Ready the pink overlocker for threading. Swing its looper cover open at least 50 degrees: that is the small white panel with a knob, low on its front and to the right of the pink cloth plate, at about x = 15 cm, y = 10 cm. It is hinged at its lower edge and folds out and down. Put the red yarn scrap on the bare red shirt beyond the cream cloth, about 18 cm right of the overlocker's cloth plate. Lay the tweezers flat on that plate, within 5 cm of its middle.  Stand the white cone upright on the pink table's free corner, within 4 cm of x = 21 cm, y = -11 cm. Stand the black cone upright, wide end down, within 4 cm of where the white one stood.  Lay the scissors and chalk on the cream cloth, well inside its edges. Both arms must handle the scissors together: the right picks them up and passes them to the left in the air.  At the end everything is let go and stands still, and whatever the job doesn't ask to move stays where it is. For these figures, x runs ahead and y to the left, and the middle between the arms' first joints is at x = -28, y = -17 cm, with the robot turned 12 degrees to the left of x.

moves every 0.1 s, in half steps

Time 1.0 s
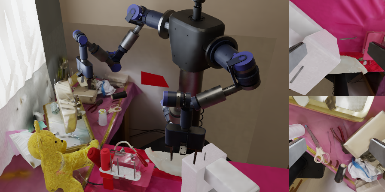C534 R405787705498600498444500583090e450772744 L539757508501600499403501523090e535746562

R509504489
R516504477 L502504500
R538512448 L502504500
R557520424
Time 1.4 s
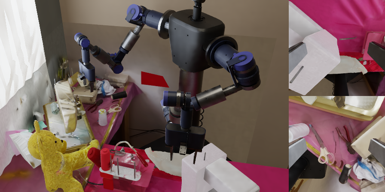C534 R411790698498600499444500583090e454774741 L539757508500600499403501523090e535746562

R570528408500494500500
R573530405498488502500
R566534410496468504493e537512482
R560538418496448504493e522510501
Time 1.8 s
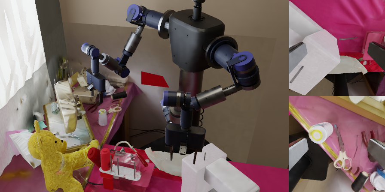C534 R425797677497600495430501571085e463776733 L539757508500600499403501523090e535746562

R542530445496450504493
R526522464496458504495
R511512479498472504500
R505506488500484502500
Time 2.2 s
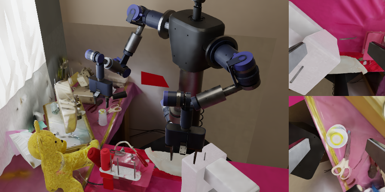C534 R432801670497600492413501549080e465778735 L539757508500600499403501523090e535746562

R500500496500494502500
R496498500
R494496502
R494496502
R494496502
R494496502
R496498502
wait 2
R500512500
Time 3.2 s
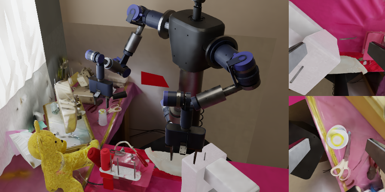C534 R432802669496600492412501548080e465778736 L539757508500600499403501523090e535746562

R502524502
R504546504
R504564504
R504566504500500500490
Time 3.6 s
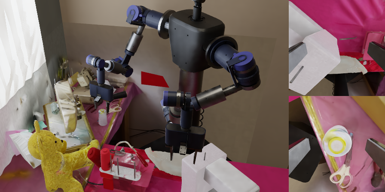C534 R432812670496600491412501548077e469779741 L539757508500600499403501523090e535746562

R502562504500500500490
R502546502500500500494
R502530502
R500514500500500498466
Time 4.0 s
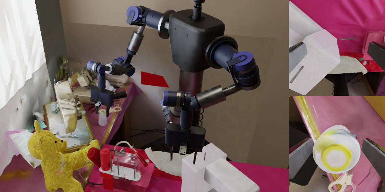C534 R432820670496600491412501548061e472781745 L539757508500600499403501523090e535746562

R500504500500500498466
R500500500500500500484
R500500502502500500487
R500500500500500500487
R500500500500500500487
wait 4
R502484494
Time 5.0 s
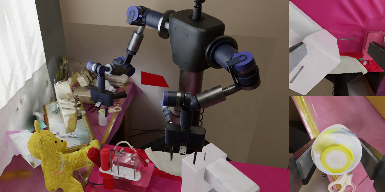C534 R432820671497600492412501548050e472780743 L539757508500600499403501523090e535746562

R503468490
R511458453500496500490
R520454417
R528470386498492502490
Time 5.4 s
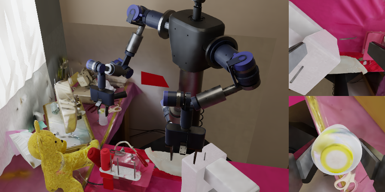C534 R435813659497600493411500546050e470778732 L539757508500600499403501523090e535746562

R531490372498490502490
R533496368500490500490
R533496368500492500490
R533496368500492500490
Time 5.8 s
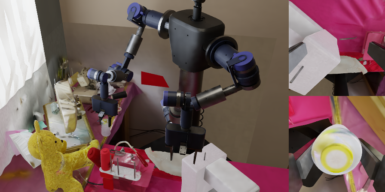C534 R441813632497600493409500541050e470771712 L539757508500600499403501523090e535746562

R533496368500490500490
R530504378498492500490
R527512390498494500490
R519526431
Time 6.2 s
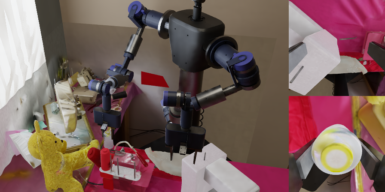C534 R447815609498600492407501536050e472763696 L539757508500600499403501523090e535746562

R510536467
R503532490e488498501
R500520498e484500505
R498510500
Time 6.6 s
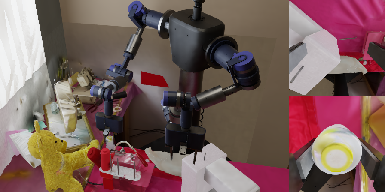C534 R449820606498600492406501535050e471762694 L539757508500600499403501523090e535746562

hold
hold
hold
hold
R500500500500498500521
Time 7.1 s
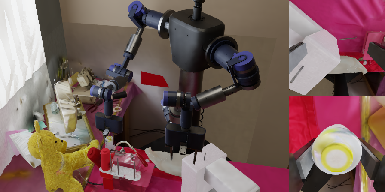C534 R449820606498600491406501535055e471762694 L539757508500600499403501523090e535746562

R500500500500498500521
R500500500500500500510
hold
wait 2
R498482500
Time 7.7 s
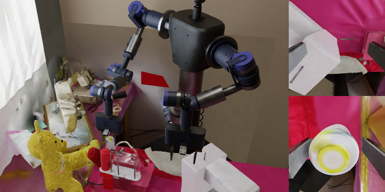C534 R449820606498600492406501535070e471761694 L539757508500600499403501523090e535746562

R500466500
R504440494492496503500
R509422491486494505500
R511444491486494505500
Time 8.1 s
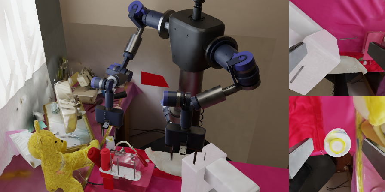C534 R449807604495599485405501533070e471762695 L539757508500600499403501523090e535746562

R511468491486494505500e491514521
R506488496492496503500e489508515
hold
hold
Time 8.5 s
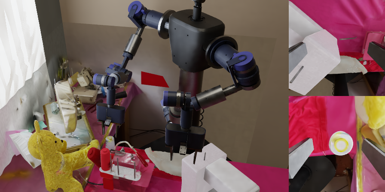C534 R451804603494598480405501530070e470763697 L539757508500600499403501523090e535746562

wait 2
R514500495496500500500
R529500490492500501500
R564504478482500505500
R590504468474500506500
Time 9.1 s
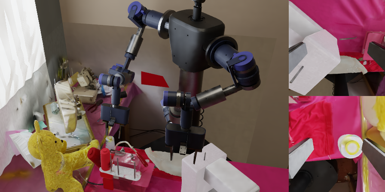C534 R458805600491595470405501531070e475767701 L539757508500600499403501523090e535746562

R607514455470498506500e557540546
R610522447467498508500e551536549
R589546434469496510475
R565564420473494510475
